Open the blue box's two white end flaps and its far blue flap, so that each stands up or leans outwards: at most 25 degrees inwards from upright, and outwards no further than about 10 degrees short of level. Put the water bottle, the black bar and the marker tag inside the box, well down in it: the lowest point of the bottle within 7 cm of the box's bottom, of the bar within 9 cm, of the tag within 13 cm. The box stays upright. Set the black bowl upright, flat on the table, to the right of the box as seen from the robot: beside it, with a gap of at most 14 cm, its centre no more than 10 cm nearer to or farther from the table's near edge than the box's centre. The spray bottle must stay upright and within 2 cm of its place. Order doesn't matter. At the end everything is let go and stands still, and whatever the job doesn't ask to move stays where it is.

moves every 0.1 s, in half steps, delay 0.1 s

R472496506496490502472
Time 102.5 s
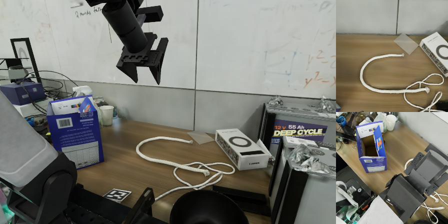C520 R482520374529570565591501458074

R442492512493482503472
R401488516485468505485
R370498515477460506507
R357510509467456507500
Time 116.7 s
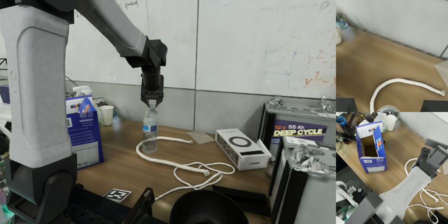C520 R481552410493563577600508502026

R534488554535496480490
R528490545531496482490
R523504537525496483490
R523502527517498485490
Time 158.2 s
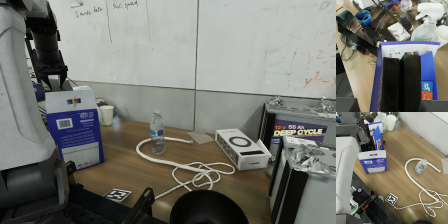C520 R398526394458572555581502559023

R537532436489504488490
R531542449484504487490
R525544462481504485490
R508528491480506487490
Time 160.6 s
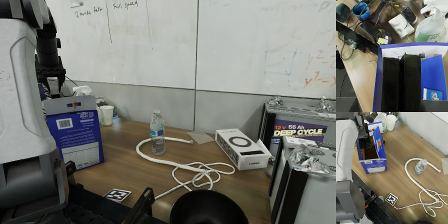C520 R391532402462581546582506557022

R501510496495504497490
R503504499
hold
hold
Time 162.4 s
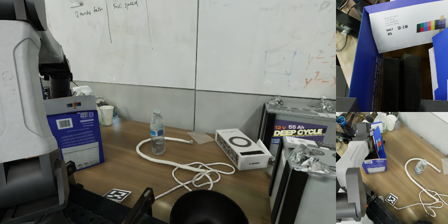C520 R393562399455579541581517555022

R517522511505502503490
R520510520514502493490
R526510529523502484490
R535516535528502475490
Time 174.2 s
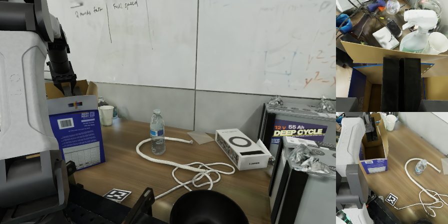C520 R391538421466575557584498554022

R459520518496494502490
R473500501498494503490
R481482490499494504490
R493472478501494506490
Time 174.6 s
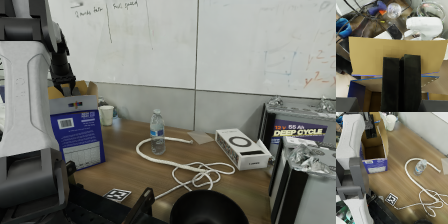C520 R387539426465574557584498555022

R499462468501496506490
R499464468499496504490
R498466470501496506490
R497470476501496506490
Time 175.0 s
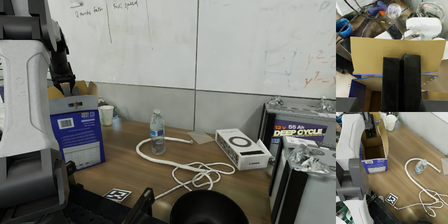C520 R388537425465574557584498555022

R497476476499496504490
R495480478499496504490
R495480478499496504490
R494482480499496504490
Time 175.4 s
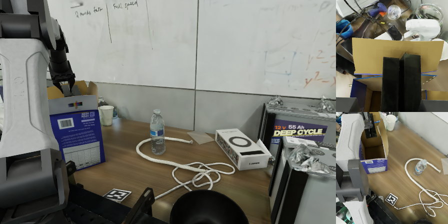C520 R388536424464574557584498555022

R492486487
R491494492
R494504494
R495508497
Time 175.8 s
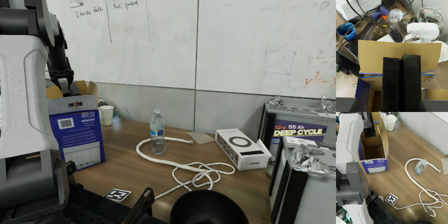C520 R388533423462572558583499555022

R497508498
R498506499
R500506500
R500506500
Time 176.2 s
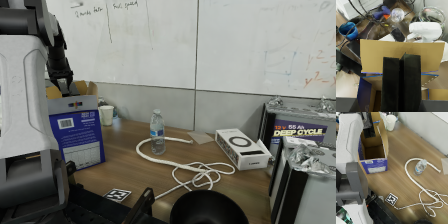C520 R387534422462573557583499556022

R502506501
R502506501
R500506500
R500506500
R502504501
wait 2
R517512485494502491490
R534522467487504484490
R556546444476506475490
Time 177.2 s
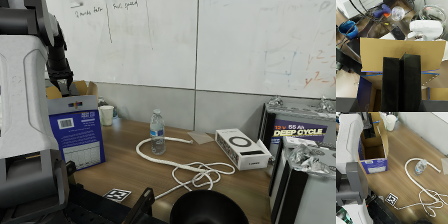C520 R388536421463575555583500556022

R575560427472510467490
R570580441472508467490
R557594461477506470490
R541598489485504476490
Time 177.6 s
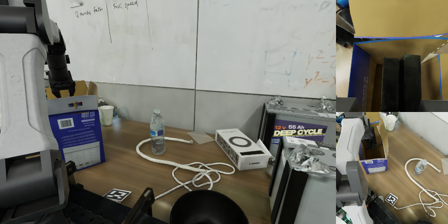C520 R395548410474587541584500554022

R532612502487504477490
R524624514490504479490
R522630522494502480490
R519624522496502481490
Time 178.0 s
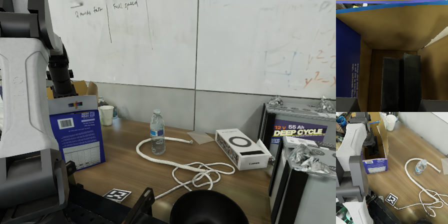C520 R398561407481592534585498553022

R515614529499502483490
R512610532503502485490
R511612531503502485490
R513614528503504485490
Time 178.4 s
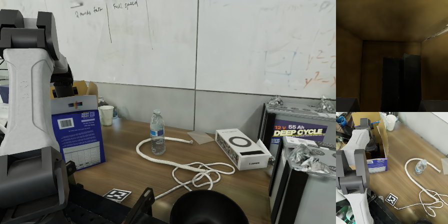C520 R399579408487595529585496552022

R511614527502506487490
R509582523505504489490
R506546523507502493490
R502518526511502495490
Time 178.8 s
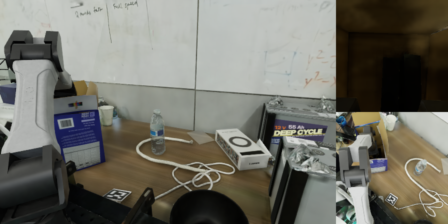C520 R400592408491596526585494552022

R502512526509502497490
R503512521508502496490
R505512518508502496490
R503512517506502494490
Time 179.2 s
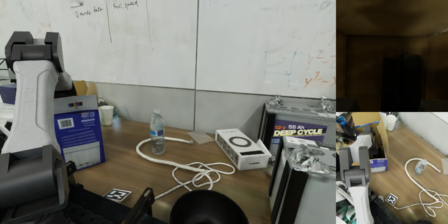C520 R400592410492596528586492551022

R502512511
R502510504
R499502504
R497492508
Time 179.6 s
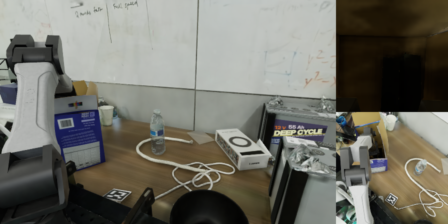C520 R401595410494596529586490551022

R497490508
R498494503
hold
hold
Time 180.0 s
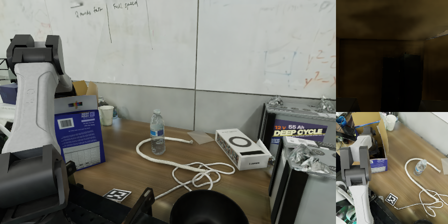C520 R401594411494595530586489550022

hold
R501500498499500502514
R499500497499500502514
R499500497499500502513
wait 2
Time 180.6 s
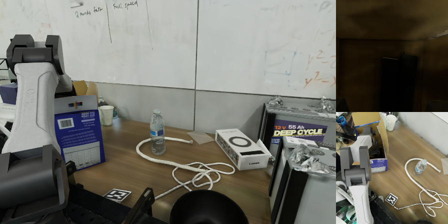C520 R401594411494595530586489550034

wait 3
R501484496
R501468496501498503500
R502450494502496504500
R501432491502496504500
R499404490504494508500
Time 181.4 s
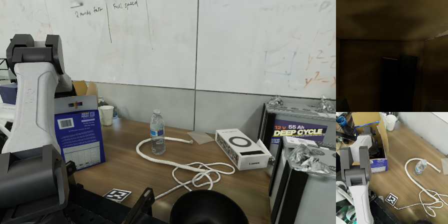C520 R400591412493595531586489550034

R500386486503494509500
R499374480503494509500
R502370475503494509500
R503370473503492509500
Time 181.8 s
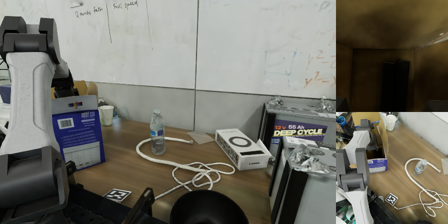C520 R399575413488592537586491550034

R502366475505492511500
R502364479507492512500
R499358487510494514500
R500356478513498513500
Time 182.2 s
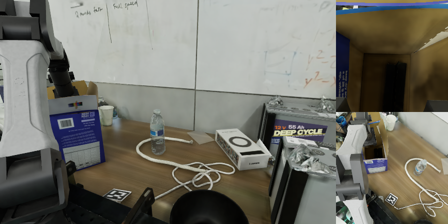C520 R398559411483590541585493551034

R503354466512500510500
R513364429506510509500
R520372405501520506500
R524384380495528504500
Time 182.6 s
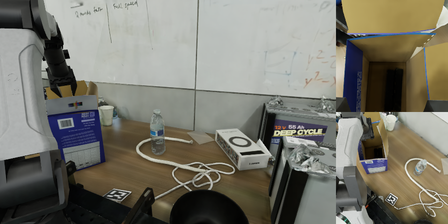C520 R398535407478584550587495548034

R532402365491532499500
R556436357482538495540
R580460357476544493540
R610496362468548491526
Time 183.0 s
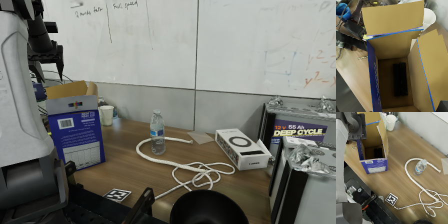C520 R399519392480582553592498538059

R626518370462548492500
R636540381459546492500
R644552394458546494500
R636554396460542500500
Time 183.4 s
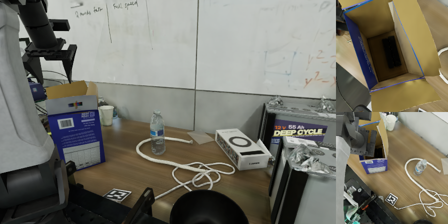C520 R419522374494591542599501513074

R624552395461538505500
R612556396463532509500
R603560398466528511500
R590578404471520512500
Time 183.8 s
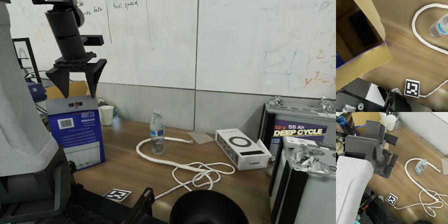C520 R438529363500596529600502492074

R577590412473514511500
R559606429483506511500
R547616454493500510500
R536624474503496507500
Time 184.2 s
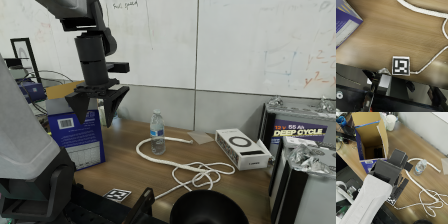C520 R452548346498599510597504477074

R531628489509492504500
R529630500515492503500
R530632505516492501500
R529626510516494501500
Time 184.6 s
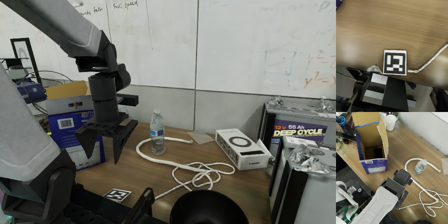C520 R456569340496600508597506477074

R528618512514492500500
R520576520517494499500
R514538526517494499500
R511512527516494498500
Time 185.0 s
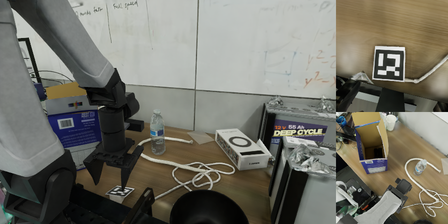C520 R458583339496599510597507478074

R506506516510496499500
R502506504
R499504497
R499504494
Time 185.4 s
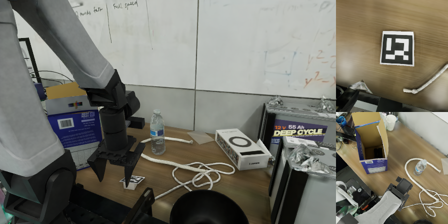C520 R459583342497599515598506480074

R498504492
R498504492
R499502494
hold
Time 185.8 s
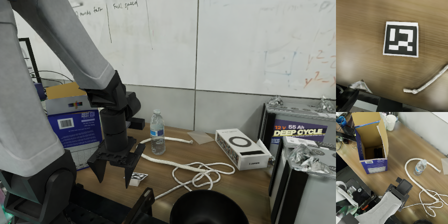C520 R459584341496599515598507480074

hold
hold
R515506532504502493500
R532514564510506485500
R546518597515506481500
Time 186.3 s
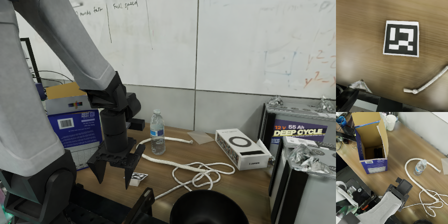C520 R459586342495599513598508480074

R558512630523506477500
R557514638525506476500
R550520631524504478500
R532532597517502485500
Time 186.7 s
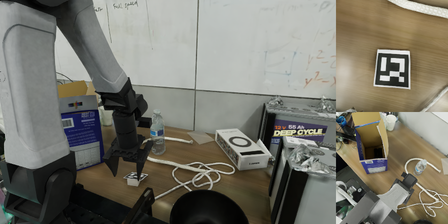C520 R465589356501598520598504479074

R518542571512502489500
R510540550508502491500
R509536542507502493500
R510528540507502493500
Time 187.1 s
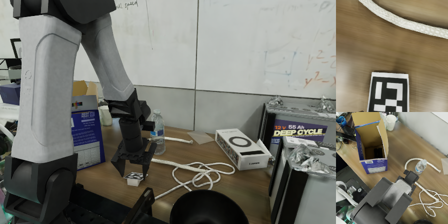C520 R467597362502598522598503480074

R511524541508502491500
R508518534504502493500
R505516525502502494500
R505508522502502494500
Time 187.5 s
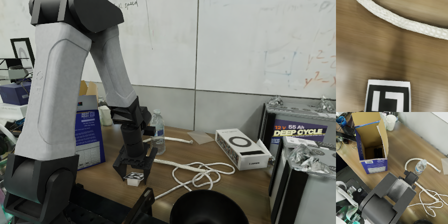C520 R468603364502598522598503480074

R505502522502502494500
R505498522504502493500
R505496522504502493500
R505498522504502493460
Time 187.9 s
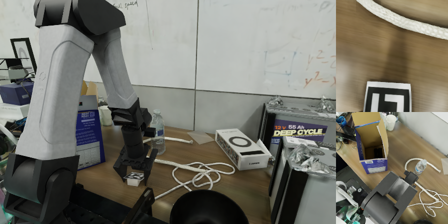C520 R468603364502598522598503480074

R504498519502502494460
R505498518502502494460
R506498513501502496460
R502498504499502497460
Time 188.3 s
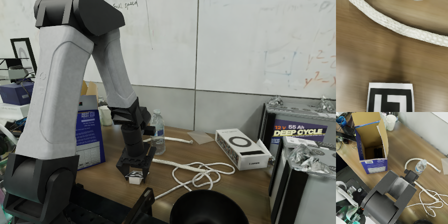C520 R468603366504597523598501480058

R501500498498502499460
hold
hold
hold
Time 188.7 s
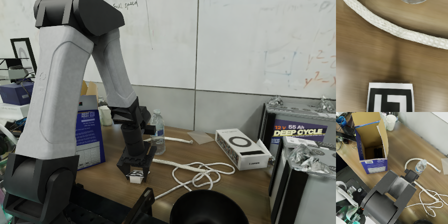C520 R468603367505597523598500479058

hold
R494468491498492503490
R489434483497486505490
R488390482499478504490
R491356489507474504490
R489344491508470506490
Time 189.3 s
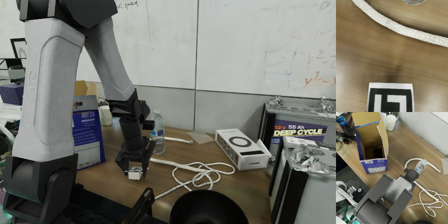C520 R468594365505597523598499482058

R485348483504470508490
R481356471499470509490
R481360463496470509490
R475360462496470509490
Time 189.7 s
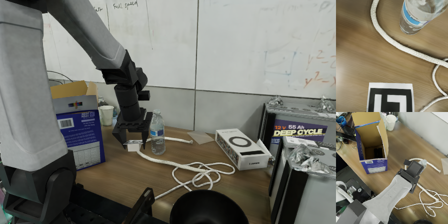C520 R469567369503595532600498496058

R471360464498470511490
R459364468497474508490
R447368472498478506490
R421384479498478503490
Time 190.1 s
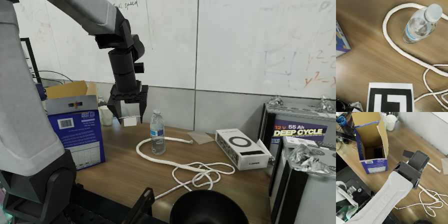C520 R466545370500594535600498506058

R406396483499480502490
R391418488500484500490
R388430491501490498490
R386442494501494498490
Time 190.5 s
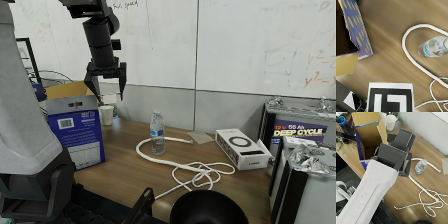C520 R448530373495592538598497521058

R387446500501496498490
R387454507501496498490
R388462510501496496490
R384472527502492497490
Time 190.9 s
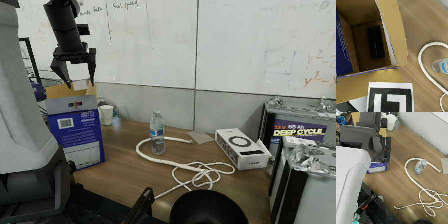C520 R429522376492590542596495529058

R384478545507486497490
R406510570504482498490
R430540584501478496490
R465566592499478494490
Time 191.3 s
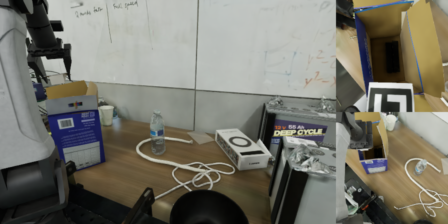C520 R409520385488589543592494539058

R481574598500476493490
R493576591500478493490
R500576587503482492490
R504580563500488493490
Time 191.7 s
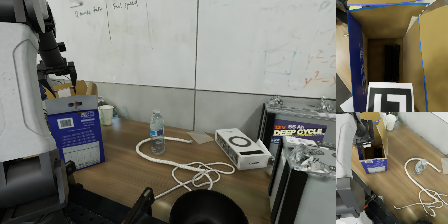C520 R405535397491592537588489547058

R506582542497494493490
R508586527496498492490
R512596518494500491490
R517608514494500487490
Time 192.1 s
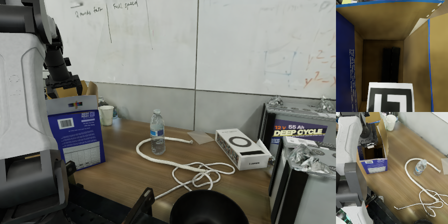C520 R404549403494594534586488550058

R518614512495500485490
R516612515499500483490
R517608518502500482490
R516604520503498485490
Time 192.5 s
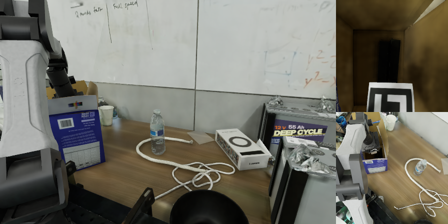C520 R406566404502595530586483549058

R513604516503496488490
R514606512502498487490
R516606508503500485490
R513600499498502484490
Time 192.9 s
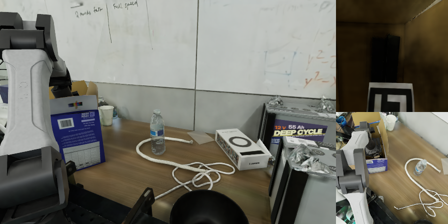C520 R408580405508595529585478548058

R510594488494502484490
R505562489496502488490
R503532495499502494490
R501506503
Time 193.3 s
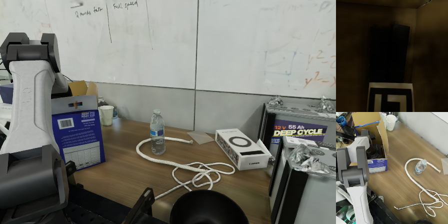C520 R409594403516596525583473549058

R502498508
R503498507
R501498506
R502498504
